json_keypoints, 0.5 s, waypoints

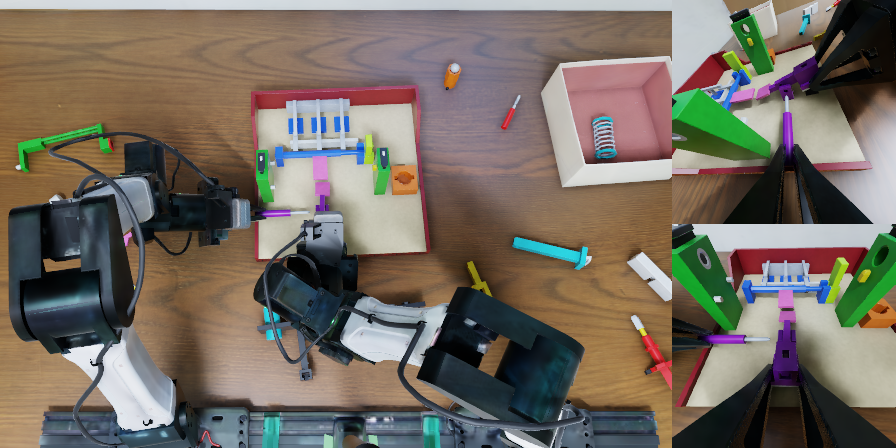R 293 45 48, 84 2 -54, 3 -100 1, 26. L 333 149 46, 16 -87 -46, -97 -4 -26, 10. Camera 24 27 900, 32 0 -95, 0 -100 0
{"right": {"points": [191.4, 42.5, 112.1, 292.0, 67.4, 47.5, 293.2, 21.8, 47.8]}, "left": {"points": [313.1, 253.4, 101.3, 318.0, 148.2, 41.9, 347.1, 149.5, 49.7]}}

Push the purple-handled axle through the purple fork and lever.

{"right": {"points": [189.5, 39.4, 108.8, 288.9, 60.0, 42.5, 290.2, 25.5, 42.8]}, "left": {"points": [313.0, 253.4, 101.3, 322.8, 148.4, 43.2, 342.1, 149.2, 48.4]}}
